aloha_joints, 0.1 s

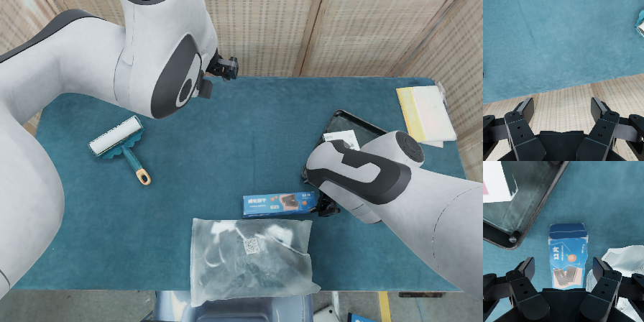R joints -12 11 12 -143 33 147 9, 448 -210 79, -4 34 -94, -99 -11 1, 72. L joints -33 3 16 -114 3 140 127, 632 65 359, 38 -7 -92, 19 98 1, 70. Camera 226 -19 863, 37 1 -93, 4 -100 1
[-0.571, 0.061, 0.279, -1.986, 0.049, 2.440, 2.222, 0.82, -0.215, 0.199, 0.204, -2.499, 0.579, 2.567, 0.158, 0.84]

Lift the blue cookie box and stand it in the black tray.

[-0.571, 0.061, 0.279, -1.986, 0.049, 2.440, 2.222, 0.82, -0.220, 0.200, 0.209, -2.499, 0.583, 2.568, 0.152, 0.84]
